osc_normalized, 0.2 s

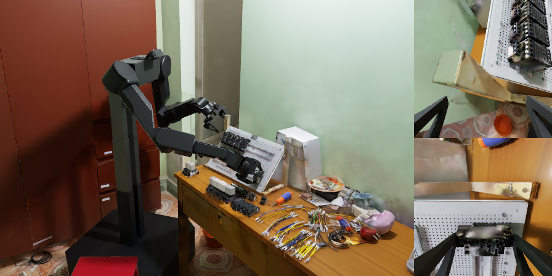R 641 -107 85, 49 60 -63, -34 -53 -78, 69. L 373 216 205, 78 -3 -62, -35 -85 -39, 99. Camera 970 -1741 874, -31 89 -34, 94 33 0

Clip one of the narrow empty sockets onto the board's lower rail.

[0.003, 0.009, -0.001, 0.000, 0.000, 0.000, -0.10, 0.000, 0.000, 0.000, 0.000, 0.000, 0.000, -0.97]
